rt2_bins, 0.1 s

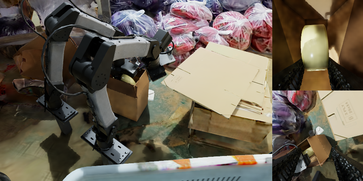R 362 -126 330, 48 24 -84, -34 -84 -44, 80. L 321 40 221, 1 -6 -100, -98 -20 1, 51. Camera -252 -512 929, 55 44 -71, 62 -79 0

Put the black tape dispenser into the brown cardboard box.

0 130 129 125 123 139 125 38 127 127 121 128 129 128 226
